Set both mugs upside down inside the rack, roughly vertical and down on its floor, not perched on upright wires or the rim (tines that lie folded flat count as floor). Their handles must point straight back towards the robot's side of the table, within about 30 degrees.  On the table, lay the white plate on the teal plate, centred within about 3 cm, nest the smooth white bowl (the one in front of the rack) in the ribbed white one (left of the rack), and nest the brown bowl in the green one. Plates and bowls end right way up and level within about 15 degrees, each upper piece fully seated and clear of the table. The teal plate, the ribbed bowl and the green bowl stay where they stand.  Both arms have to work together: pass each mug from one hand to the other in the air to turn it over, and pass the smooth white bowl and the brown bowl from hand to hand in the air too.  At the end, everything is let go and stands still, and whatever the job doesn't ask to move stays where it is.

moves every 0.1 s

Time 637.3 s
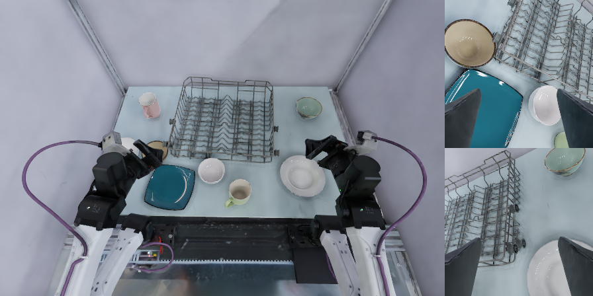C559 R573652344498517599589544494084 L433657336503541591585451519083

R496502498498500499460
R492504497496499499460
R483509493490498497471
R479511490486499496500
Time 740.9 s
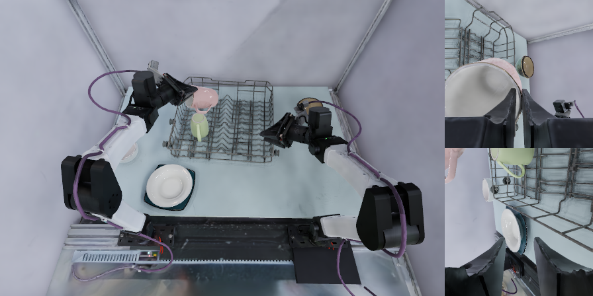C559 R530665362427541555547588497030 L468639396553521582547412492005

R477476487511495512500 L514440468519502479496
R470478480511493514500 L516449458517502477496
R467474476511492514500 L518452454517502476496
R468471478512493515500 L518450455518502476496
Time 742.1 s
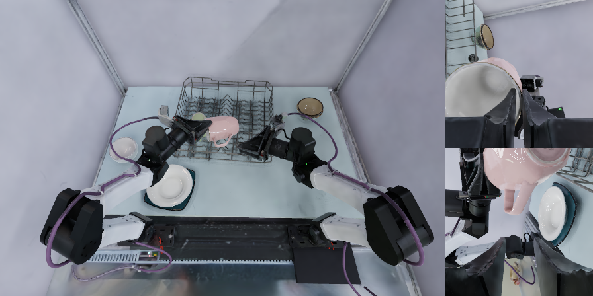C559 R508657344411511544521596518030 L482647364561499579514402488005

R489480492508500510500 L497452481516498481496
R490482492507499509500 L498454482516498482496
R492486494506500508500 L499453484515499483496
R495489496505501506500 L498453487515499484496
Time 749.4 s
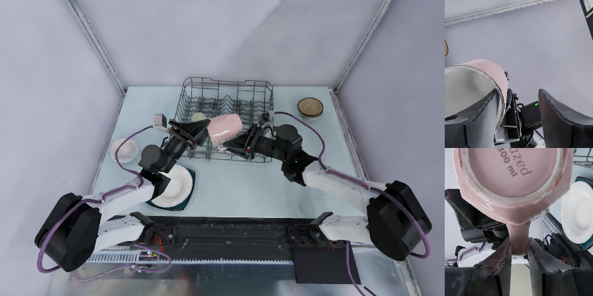C559 R496650342411512543516598506015 L483635354557471577491405471044

R501497499 L502510502497499503528
R501496498 L502511502497499503524
R501495499 L501513502497499504514
R501495499 L501513502497499504500
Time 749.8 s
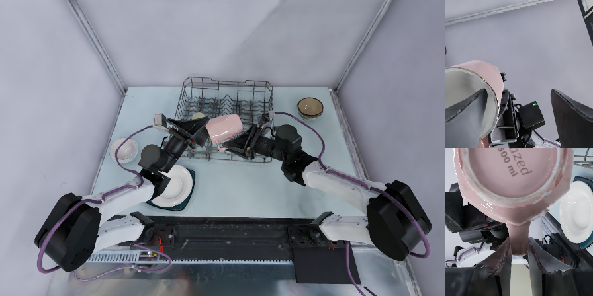C559 R496650342411513543517598506015 L483634354556471577490405471070

R501495499 L501513502497500504500
R500495498 L501513502497500504500
R500494499 L500511501497500503500
R500493499 L500510500498500502500
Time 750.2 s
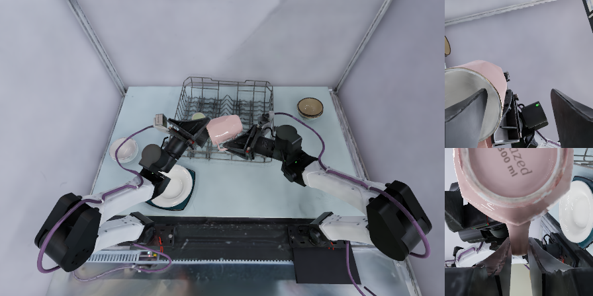C559 R496651342411513543517598506015 L483636355557473578492404473070

R501493500 L494510492
R500494500 L489511484
R501495500 L478515475497499502500
R500496499 L470514471496497502500
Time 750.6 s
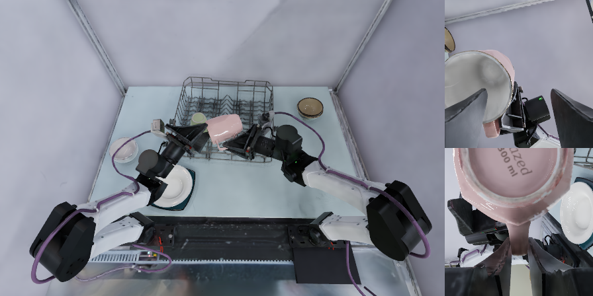C559 R496650342411512543516598507015 L480638350556474579493404473070

R501497500 L475512479496497502500
R502501503501501497490 L474519486491496504500
R504504507501502493490 L472531494484494506500
R506510512502503487490 L466539500478491509500
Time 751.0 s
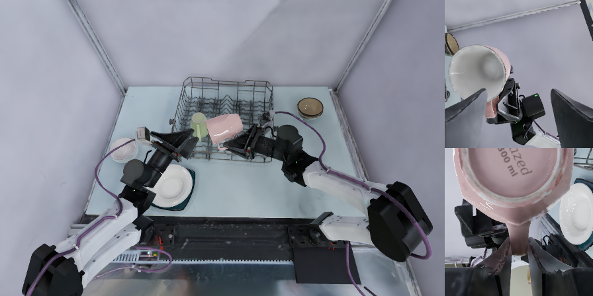C559 R496650342411512543518598509015 L469637344550476583496403475070

R509514519503505481490 L465537502476490508500
R512516526504507477490 L471540507474491508500
R515519530505508473490 L476535508474493508500
R516527530503508471490 L481526506478494506500
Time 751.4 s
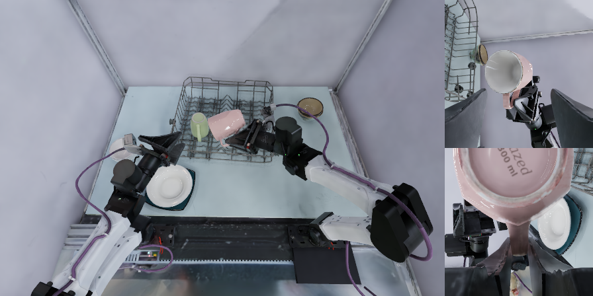C559 R499651347416524549535592515015 L459646346540497592505400495070

R517534530501508469490 L484517503483496504500
R518541529499508468490 L486511500487496503500
R519544528497509467490 L486508500489496503500
R520542526497508468490 L486505500491496503500
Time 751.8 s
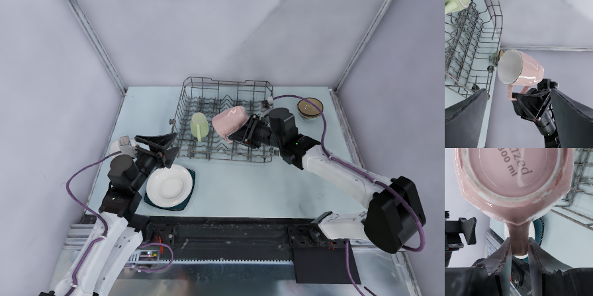C559 R502658355428542556559579516015 L454650347534512593509401510070

R521538526498508468490 L486502501492496503500
R521537524498507469490 L485502501492496503500
R521536523497507468490 L486501501492497502500
R521536522497507468490 L486502501492497502500
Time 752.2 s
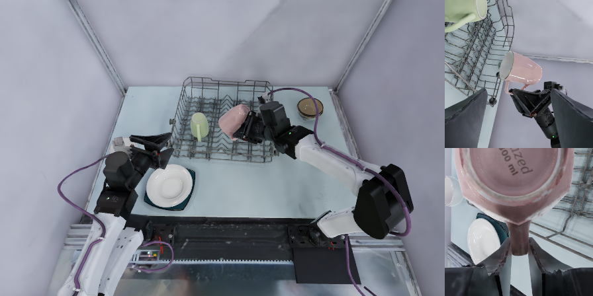C559 R507666363445557561578561513015 L448652347528520594511402518070

R521537521497507468490 L486502501492497502500
R521538518496507468490 L487503500492497503500
R522539517496507468490 L487503501492497503500
R523539518496507467490 L487502500492496503500
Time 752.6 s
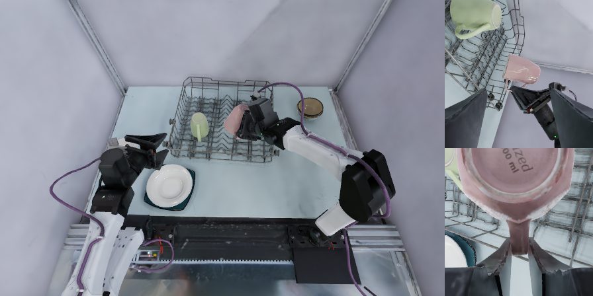C559 R510675370465569563592539509015 L444654347522529593513404526070

R524539518496507467490 L486502501492496502500
R524539517496507468490 L485502501492496502500
R525540515497506470490 L484502501492495502500
R522530508497505476490 L490500501495497502500
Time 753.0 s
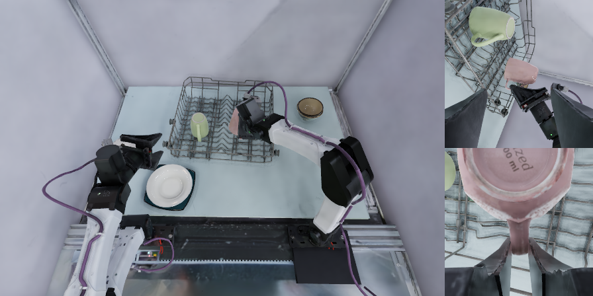C559 R513685376484575564599516506015 L439655347516537591514407535070

R520529504497505481490 L493499500496499501500
R517525502497505484490 L493498501497499501500
R514524503498504486490 L492497502497498501500
R512520502498504489490 L496494502
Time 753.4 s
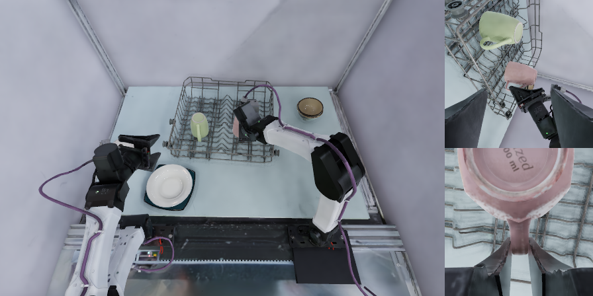C559 R516691377492577564600506505015 L437657347514542590515409540070

R510518501498504491490 L498494501
R509517501499504492490 L497495502
R509519500498504493490 L497494502500499500500
R510522498497503492490 L497494502
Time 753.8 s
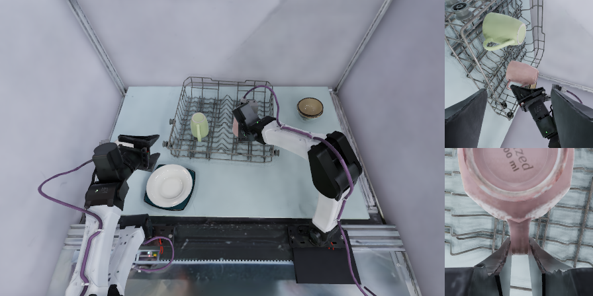C559 R515692379493576565600505505015 L436658347513543589515410541070

R511524496496503492490 L498493502
R512525494496503492490 L498492502
R512527493496504492490 L499492503
R513525493496504492490 L499492503
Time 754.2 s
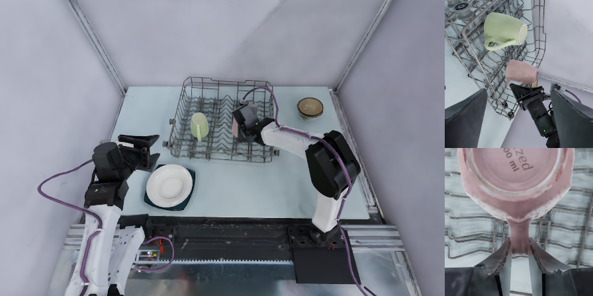C559 R515694379493575565600505505015 L436657347513544589515410542070

R512522494496504492490 L499493503
R512519494496504492490 L499495502
R512517494496504492490 L500497501
R512517493496504492490 L501498501
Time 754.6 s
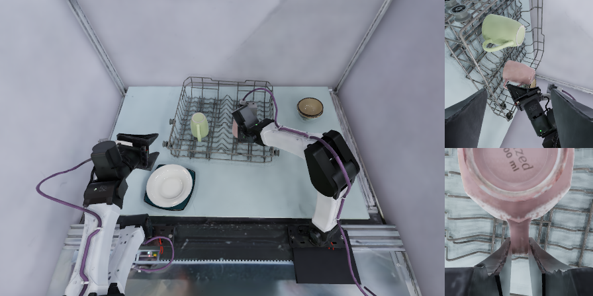C559 R515695379493575565600505505015 L435657347512544589515410542070

R512517493496504492490 L501498500
R511516493496503493490 L501498500
R510512493496503495490
R508507494497502497490
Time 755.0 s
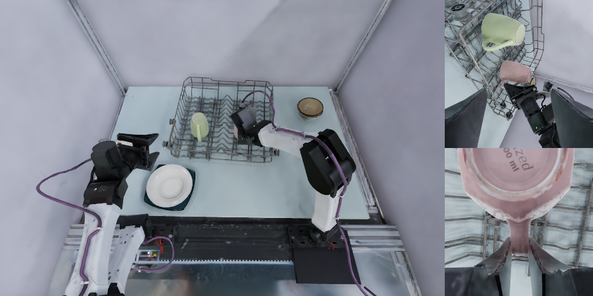C559 R517698379498576565600500503015 L436657347513544589515410542070

R506504495497501498490
R504504495497501499490
R503503495497501499490
R503503495497500499490
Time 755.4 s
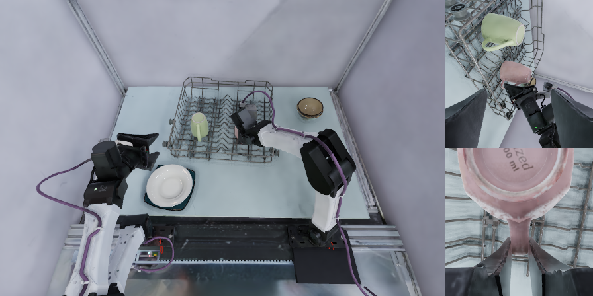C559 R517698379499576565600499502015 L436657347513543589515410542070

R503504495497500499490
R503503495497500499490
R503503495
R503503495
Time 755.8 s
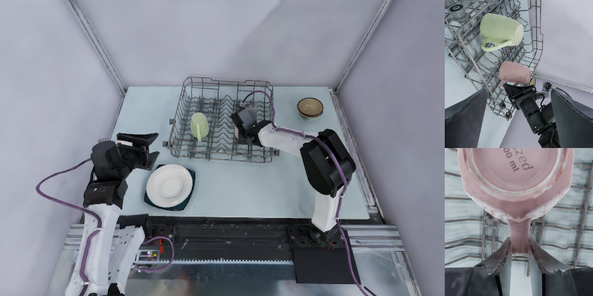C559 R517698379500576565600499502015 L436656347513543589515410541070

R501502496
R501502496
R501502496
R502502497
R502502497
R501502496
R501502496
R501502497
R501502497
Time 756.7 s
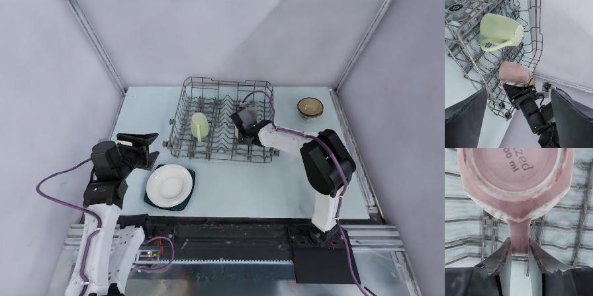C559 R517698379500576565600499501015 L436656348513543589514410541070

R501502497
R500502497
R501502498
R500502498499499500540
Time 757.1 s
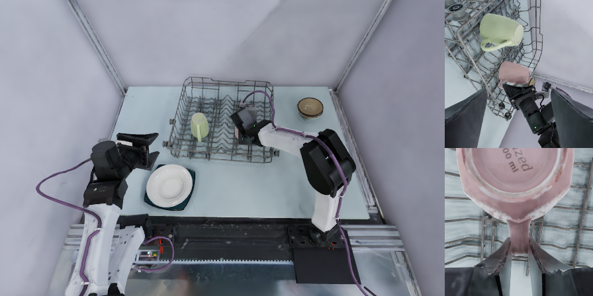C559 R518699378500577564600499502017 L436656348513543589514410541070

R500502498499499500540
R498500500500499501540
R493495510505500504519
R491493513507500504515
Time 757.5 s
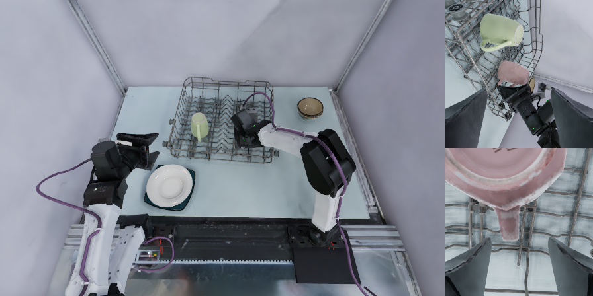C559 R520701374503581558600494502066 L436656348513543589514410541070

R491493513507500504509
R491493513507500504500
R493494512506500504500
R495495509505500503500
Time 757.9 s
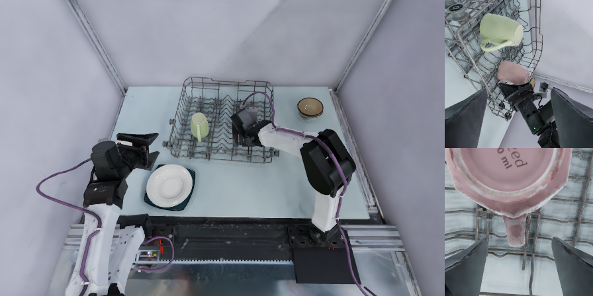C559 R518700376501579561600497502070 L436656348513543589514410541070

R497496505503500501500
R499497502
R500488498
R501480494
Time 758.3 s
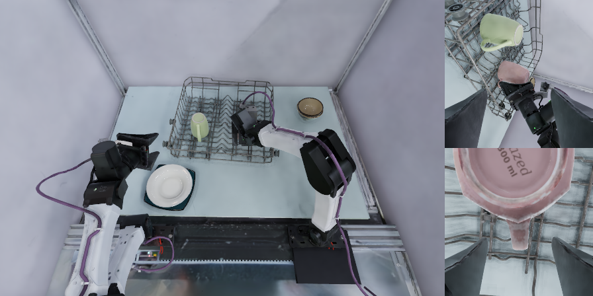C559 R518700377500578562600498502070 L436656348513543589514410541070

R502462490
R501444487
R500427488
R500421489
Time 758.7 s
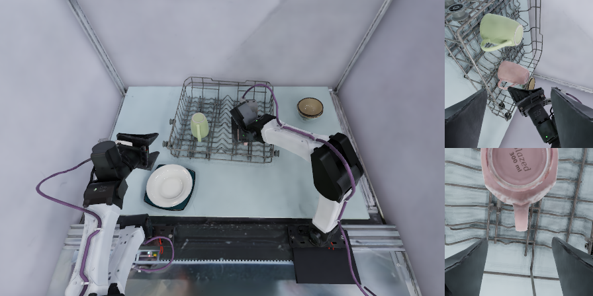C559 R517686375498577564600499504070 L436656348513543589514410541070

R504429485
R507440481498502498500
R510456476496502497500
R510465474496502497500
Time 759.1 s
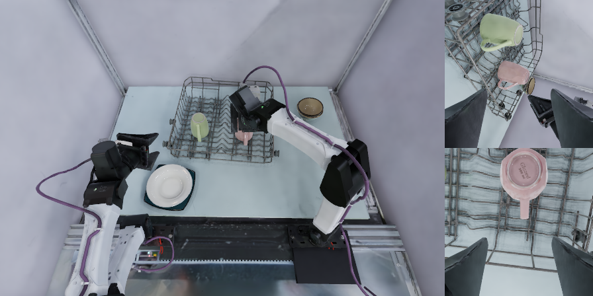C559 R516668373497576565600500504070 L436656348513543589514410541070

R509476476497503497500
R508483480498503498500
R507488486499503499500
R506489491
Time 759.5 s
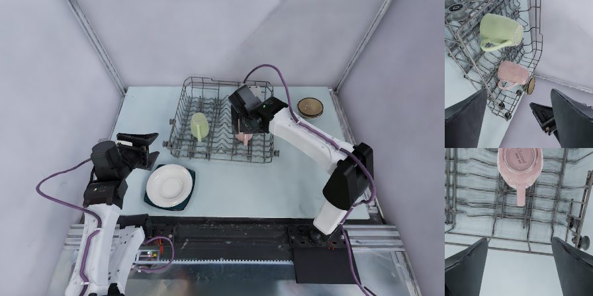C559 R517665368499578563600498504070 L436656348513543589514410541070

R505490494
R504490495
R504490496
R504490496
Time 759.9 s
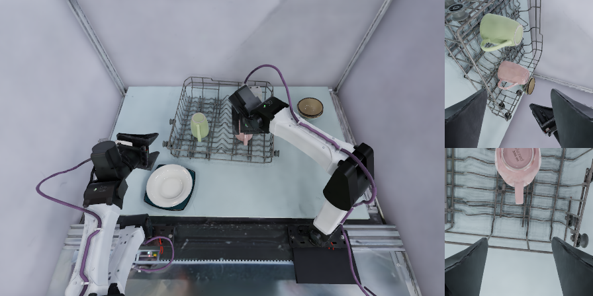C559 R518665368500578562600497503070 L436656348513543589514410541070

R503490497
R501491499
R500494500
hold
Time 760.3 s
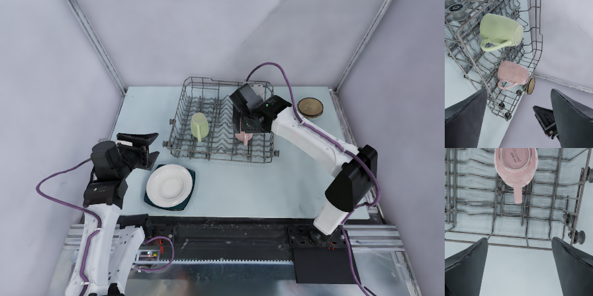C559 R518662367500577563600498502070 L436656348513543589514410541070

hold
R500502500
hold
hold
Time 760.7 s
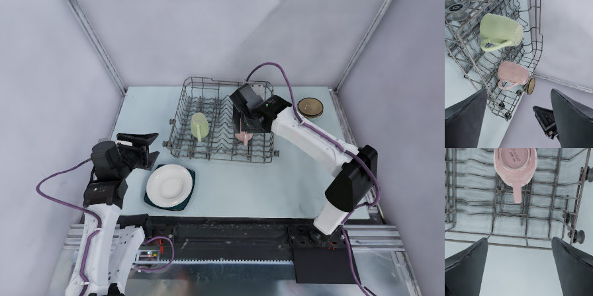C559 R518662367500577563600498502070 L436656348513543589514410541070

hold
hold
hold
hold
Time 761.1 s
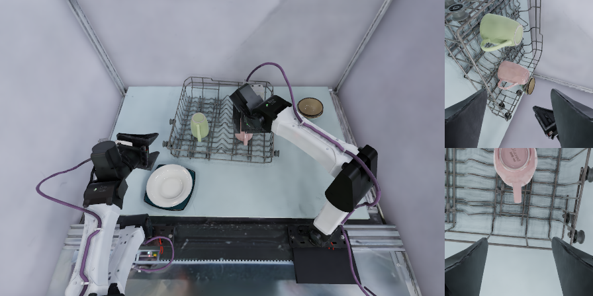C559 R518662367500577563600498502070 L436656348513543589514410541070

hold
hold
hold
hold
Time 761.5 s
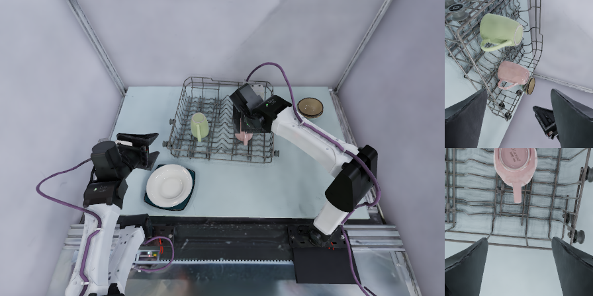C559 R518662367500577563600498502070 L436656348513543589514410541070

done
